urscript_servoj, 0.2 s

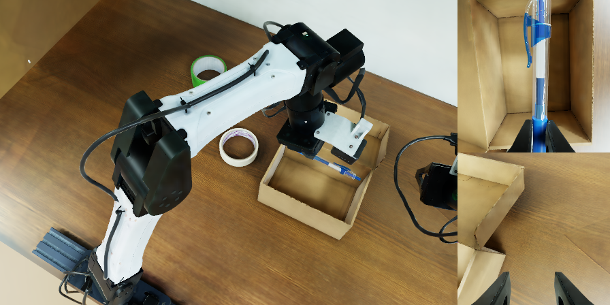R joints 5 96 73 -30 -17 -7, 434 -165 164, 54 34 -77, 34 -93 -17, 33. L joints -24 117 114 -80 14 67, 367 44 181, -1 -28 -96, -100 3 0, 10. Camera 1 10 811, 41 23 -88, 49 -87 0
servoj([0.0861, 1.6824, 1.2675, -0.5301, -0.2886, -0.1197]) # right
rq_move(169) # right
servoj([-0.4232, 2.0439, 1.9889, -1.3917, 0.2493, 1.1698]) # left
rq_move(228) # left

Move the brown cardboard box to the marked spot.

servoj([-0.0596, 1.9368, 1.3142, -0.3051, -0.7598, -0.5173]) # right
rq_move(167) # right
servoj([-0.4523, 2.0850, 1.8608, -1.2444, 0.2294, 1.0939]) # left
rq_move(255) # left
